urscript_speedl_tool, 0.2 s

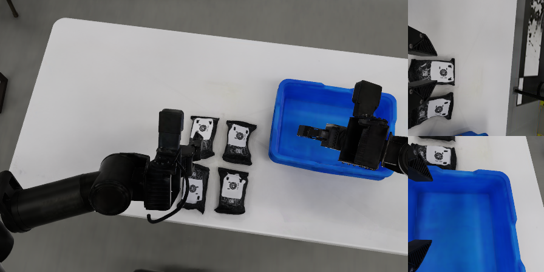R 286 955 320, -15 92 37, 96 23 -18, 83. L -41 929 308, 16 75 64, 99 -9 -13, 36. Camera 1110, 0 95 32, 100 0 0

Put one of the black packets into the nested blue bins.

speedl(in_tool([-0.079, -0.250, 0.062, -0.30, -0.04, -0.08]), a=5) # right
rq_move(49) # right
speedl(in_tool([0.016, -0.249, -0.073, 0.11, 0.13, 0.10]), a=5) # left
rq_move(166) # left
